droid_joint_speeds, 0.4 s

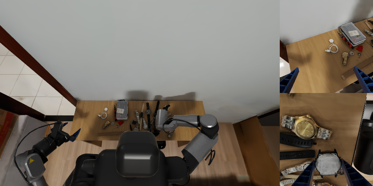R joints -83 -69 93 -128 102 -60 -102, 257 -133 51, -2 13 -99, -100 -7 1, 48. L joints 34 39 69 -129 -71 -81 -57, 239 402 256, 74 -34 -58, -39 -92 4, 101. Camera 42 -38 1143, 45 0 -89, 0 -100 0

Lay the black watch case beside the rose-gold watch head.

[0.12, 0.32, 0.10, -0.15, 0.47, -0.40, 0.61, 0.96, 0.00, 0.00, 0.00, 0.00, 0.00, 0.00, 0.00, 0.00]
